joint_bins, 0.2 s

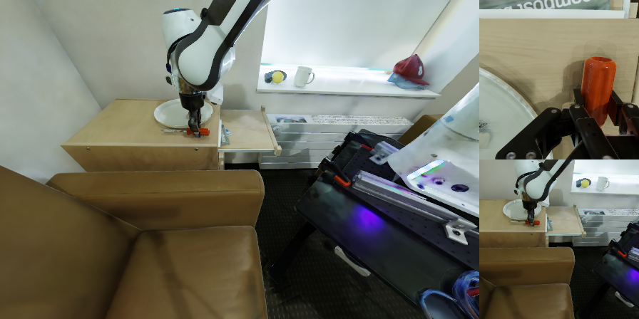R joints 29 54 0 -87 -3 142 -21, 613 342 59, 2 -2 -100, -78 63 -3, 30. Camera 153 573 424, 48 -50 -72, -68 -73 6

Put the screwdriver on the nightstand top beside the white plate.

128 129 128 129 128 128 128 0
